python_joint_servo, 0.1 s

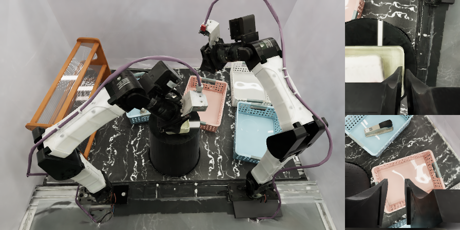R joints 20 94 114 -56 -23 -23, 375 -105 365, 56 62 -55, 79 -61 12, 27. L joints -61 87 110 -76 17 19, 123 0 325, 2 -63 -77, -100 -8 4, 2. Camera -199 21 864, 57 0 -82, -2 -100 -1
right.servo_j([0.345, 1.641, 1.996, -0.974, -0.400, -0.403])
right.gripper.move(0.027)
left.servo_j([-1.066, 1.523, 1.914, -1.335, 0.301, 0.338])
left.gripper.move(0.002)

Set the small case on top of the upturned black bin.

right.gripper.move(0.026)
left.servo_j([-1.065, 1.518, 1.914, -1.326, 0.268, 0.331])
left.gripper.move(0.000)
